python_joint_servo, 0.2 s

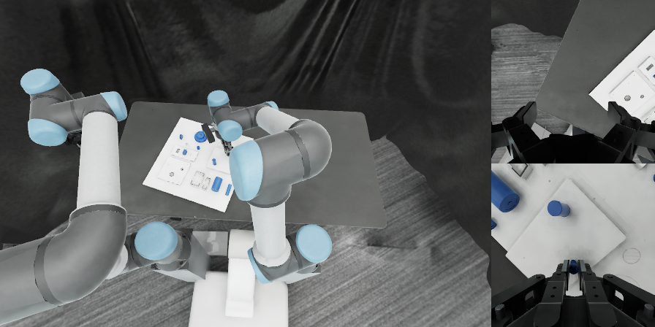R joints -159 -69 108 -118 -91 -95, 424 53 53, -18 -8 -98, 88 43 -20, 11. L joints -161 -104 112 -98 -90 -6, 321 501 274, 0 0 -100, 42 -91 0, 85. Camera -164 -27 1056, 46 0 -89, 2 -100 1
right.servo_j([-2.778, -1.209, 1.893, -2.057, -1.580, -1.657])
right.gripper.move(0.011)
left.servo_j([-2.813, -1.817, 1.963, -1.715, -1.571, -0.109])
left.gripper.move(0.085)

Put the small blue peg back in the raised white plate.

right.servo_j([-2.786, -1.265, 2.004, -2.235, -1.566, -1.667])
right.gripper.move(0.000)
